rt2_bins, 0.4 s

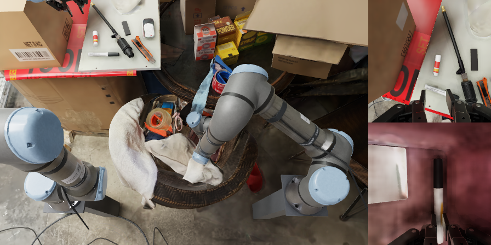R 309 -163 -291, -14 -41 -90, -29 -86 43, 13. L 550 379 448, 16 6 -99, 34 -94 0, 35. Camera -170 -14 1137, 40 2 -92, 1 -100 -1

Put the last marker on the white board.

0 128 133 140 128 128 128 255 128 128 128 128 128 128 154
